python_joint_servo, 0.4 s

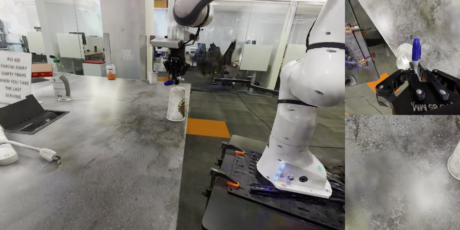R joints 11 -11 -24 -133 -5 123 94, 466 -105 175, -1 2 -100, 97 -25 -2, 15. Camera 148 643 358, 36 -84 -39, -91 -42 5
arm.servo_j([0.197, -0.188, -0.411, -2.325, -0.084, 2.144, 1.638])
arm.gripper.move(0.015)

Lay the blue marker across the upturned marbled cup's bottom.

arm.servo_j([0.189, -0.261, -0.388, -2.370, -0.125, 2.129, 1.696])
arm.gripper.move(0.000)
